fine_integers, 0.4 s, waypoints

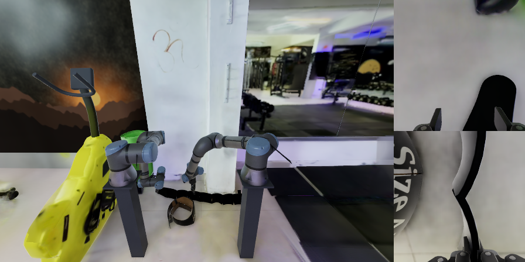R 501 -1 81, -21 -11 -97, 97 -15 -19, 9. L 501 372 132, 25 28 -93, 97 -4 24, 64. Camera -740 -78 1212, 94 2 -34, 2 -100 -2
50094,-91,8149,-23078,-20125,3547,895,50059,37205,13187,-21686,-21549,-5931,6399

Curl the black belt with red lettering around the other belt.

49303,39,8197,-23601,-20587,2782,0,50932,35095,13610,-21128,-19885,-3075,5664
